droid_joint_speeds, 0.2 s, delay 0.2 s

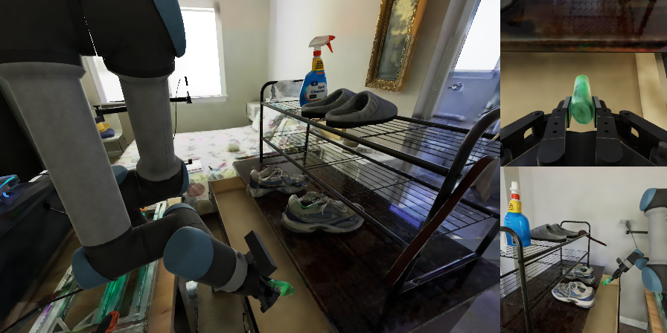R joints -251 -65 146 -174 -53 -77, 382 -245 -20, 59 14 -79, 14 -99 -8, 24. Camera 265 -545 474, 22 87 -44, 97 -25 -3

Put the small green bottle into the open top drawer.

[0.12, 0.19, -0.07, -0.28, -0.11, 0.21, 1.00]
